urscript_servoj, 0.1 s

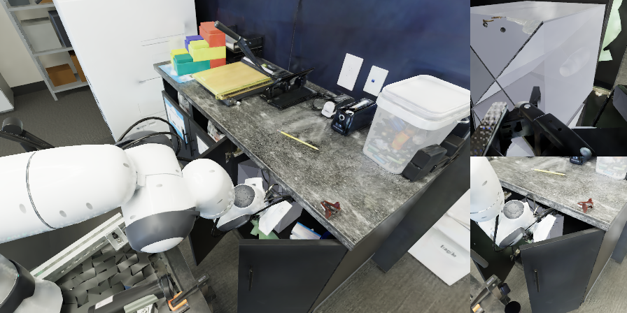R joints -12 89 21 -76 -10 193 -108, 722 94 135, 52 23 -82, -82 -11 -55, 78. Camera 291 -361 984, 39 63 -67, 85 -52 0
servoj([-0.2135, 1.5594, 0.3620, -1.3255, -0.1709, 3.3744, -1.8835])
rq_move(32)

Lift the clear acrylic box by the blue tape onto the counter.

servoj([-0.2026, 1.5715, 0.3586, -1.2899, -0.1646, 3.3202, -1.8802])
